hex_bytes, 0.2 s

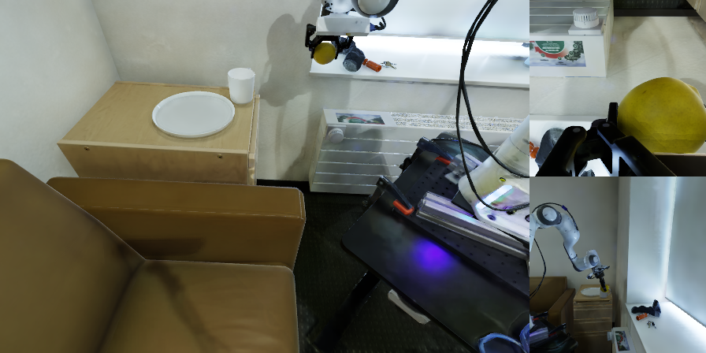R 206 331 858, 3 94 33, -100 1 5, 67. Camera 533, 3 73 69, 100 -4 0

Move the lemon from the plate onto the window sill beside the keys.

77169E82A82A803895AB7
